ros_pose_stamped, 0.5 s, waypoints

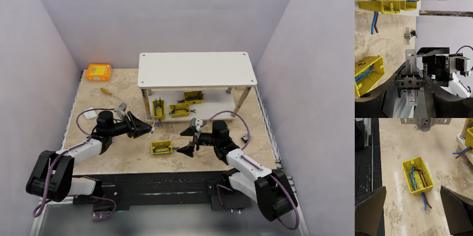R 191 -90 144, 21 96 -19, 96 -24 -13, 85. L 262 64 162, 40 -87 -27, 5 -28 96, 39. Camera -166 -26 983, 50 -6 -87, -7 -100 3
right_pose: {position: {x: 0.1906, y: -0.0897, z: 0.1440}, orientation: {x: -0.633, y: -0.442, z: -0.469, w: 0.430}}
right_gripper: {position: 0.0851}
left_pose: {position: {x: 0.2620, y: 0.0639, z: 0.1619}, orientation: {x: 0.786, y: 0.142, z: 0.150, w: 0.583}}
left_gripper: {position: 0.0391}

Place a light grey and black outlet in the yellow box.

right_pose: {position: {x: 0.1857, y: -0.0866, z: 0.2079}, orientation: {x: -0.655, y: -0.372, z: -0.506, w: 0.421}}
right_gripper: {position: 0.0860}
left_pose: {position: {x: 0.2334, y: 0.0154, z: 0.1937}, orientation: {x: 0.701, y: 0.192, z: 0.065, w: 0.683}}
left_gripper: {position: 0.0000}
